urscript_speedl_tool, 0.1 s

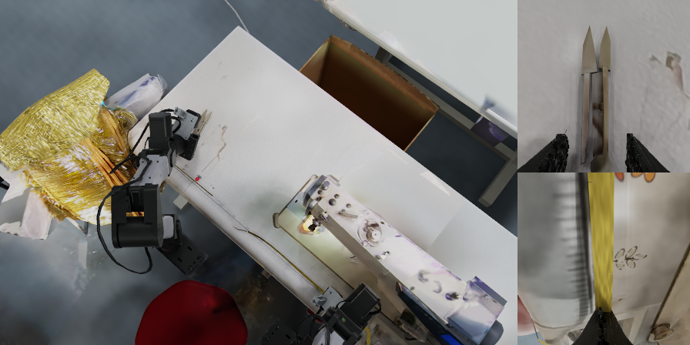R 254 1316 10, 37 93 1, 63 -26 73, 2. L -195 1307 524, 31 76 57, 89 -2 -45, 39. Camera 1341, 0 95 30, 100 0 0

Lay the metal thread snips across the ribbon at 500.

speedl(in_tool([0.000, 0.000, 0.000, 0.00, 0.00, 0.00]), a=5) # right
rq_move(255) # right
speedl(in_tool([0.014, 0.005, -0.005, -0.01, 0.03, 0.03]), a=5) # left
rq_move(148) # left
